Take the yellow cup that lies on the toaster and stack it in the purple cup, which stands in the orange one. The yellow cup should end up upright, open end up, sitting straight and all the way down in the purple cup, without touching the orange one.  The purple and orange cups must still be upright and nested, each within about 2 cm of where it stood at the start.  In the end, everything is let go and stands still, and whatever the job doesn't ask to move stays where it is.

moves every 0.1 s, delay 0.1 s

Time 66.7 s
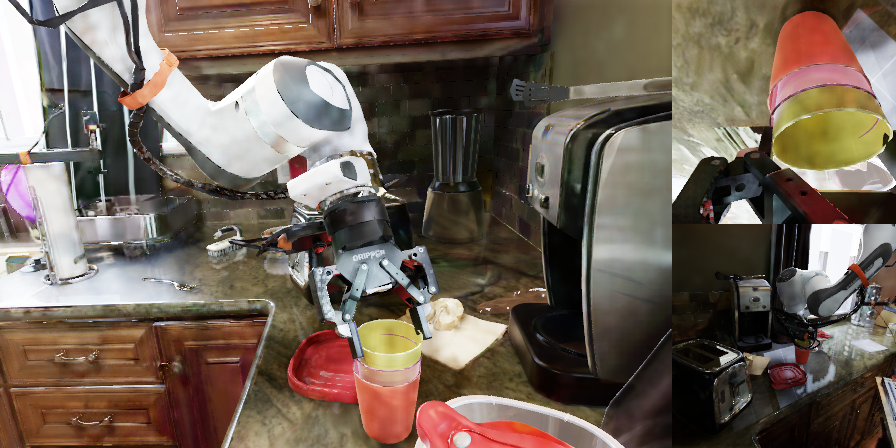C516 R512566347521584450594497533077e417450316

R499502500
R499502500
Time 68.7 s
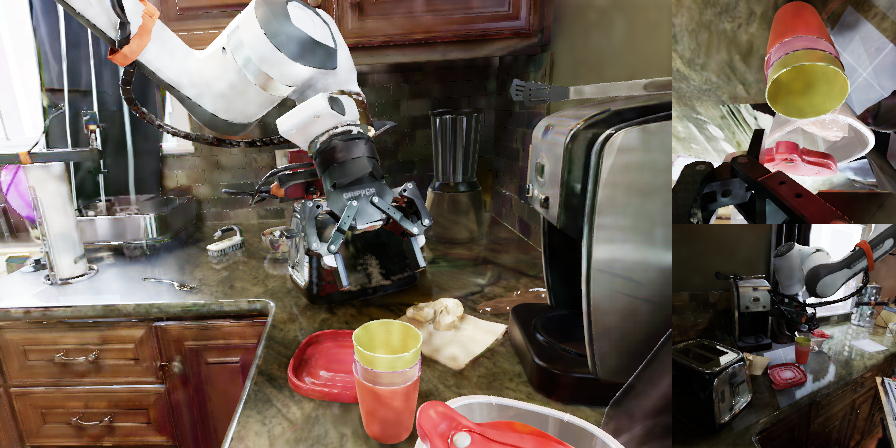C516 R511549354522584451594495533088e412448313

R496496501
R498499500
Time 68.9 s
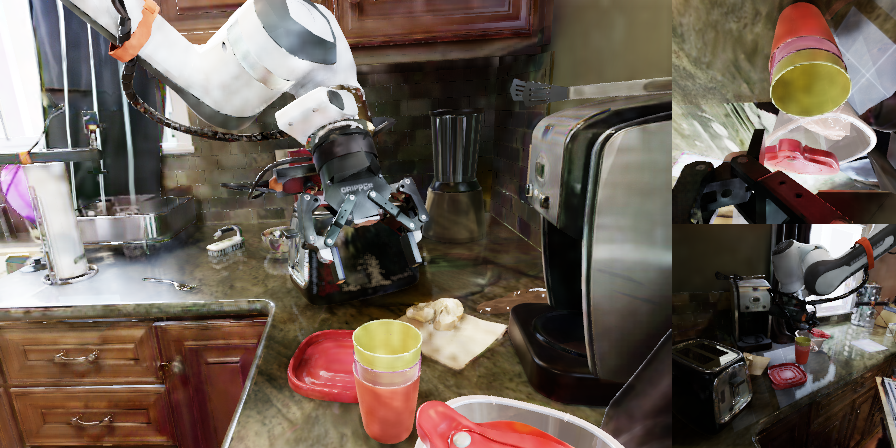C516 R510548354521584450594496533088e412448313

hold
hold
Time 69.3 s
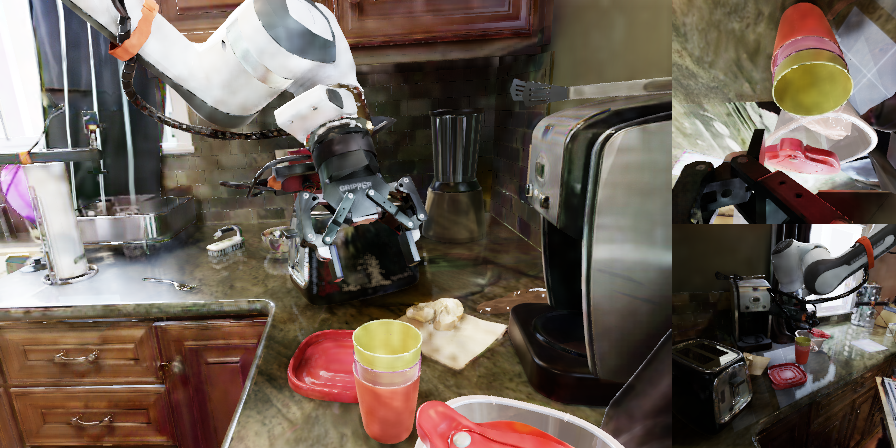C516 R509548354520584450594497533088e412448313

hold
hold
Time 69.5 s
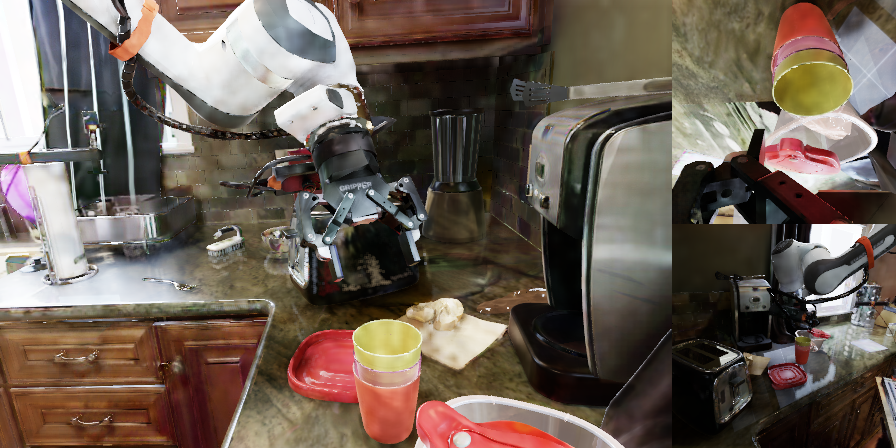C516 R509548354520584450594497533088e412448313

hold
hold
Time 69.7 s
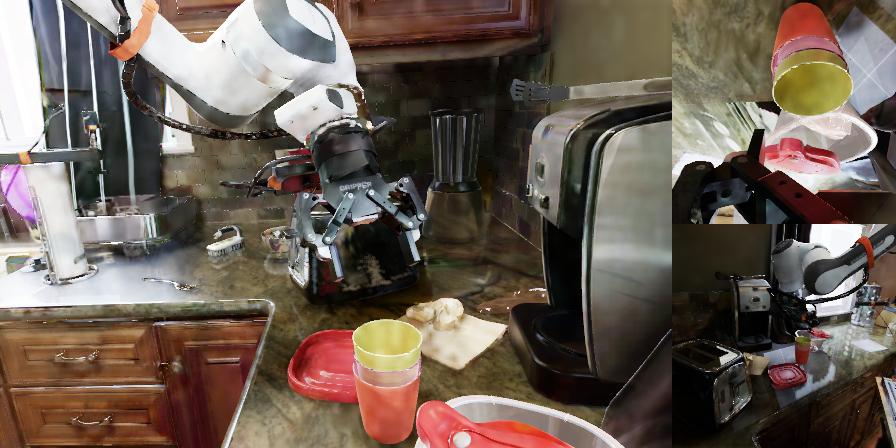C516 R509548354520584450594497533088e412448313

hold
hold
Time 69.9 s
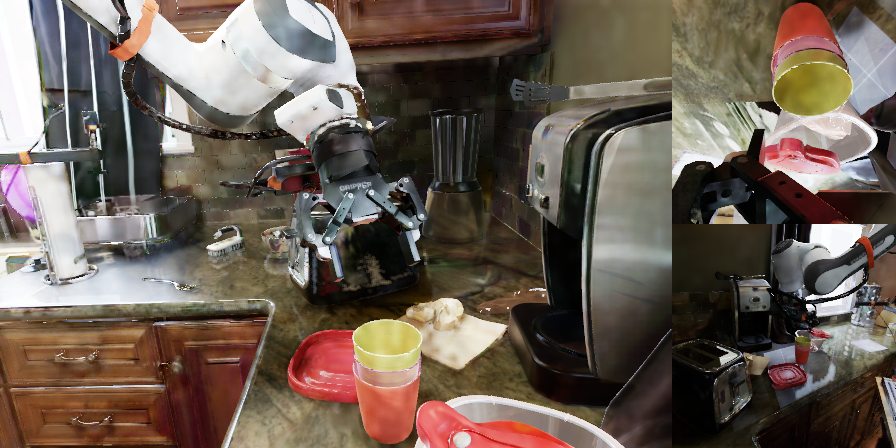C516 R509548354520584450594497533088e412448313

hold
hold
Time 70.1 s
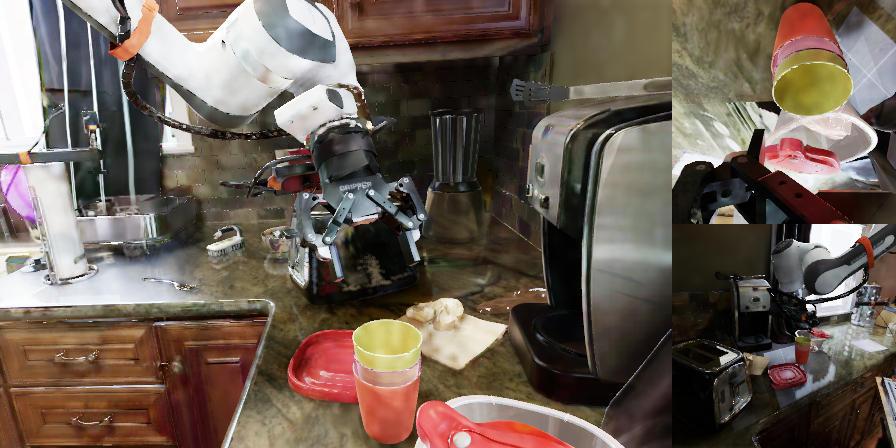C516 R509548354520584450594497533088e412448313

hold
hold
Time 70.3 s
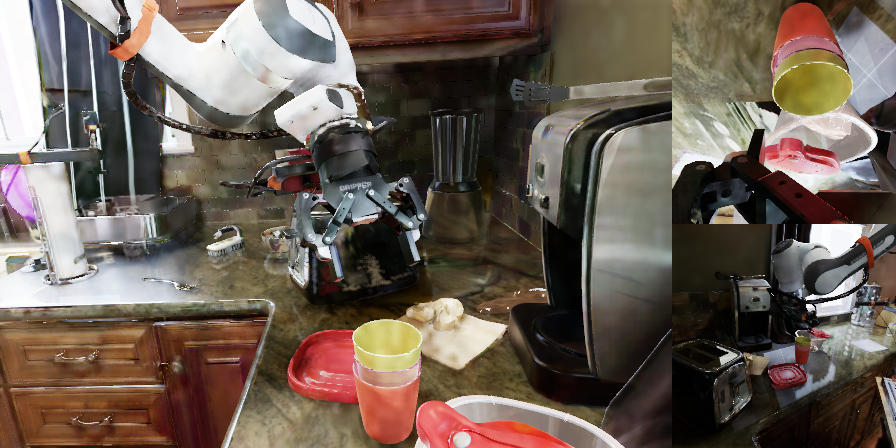C516 R509548354520584450594497533088e412448313

done
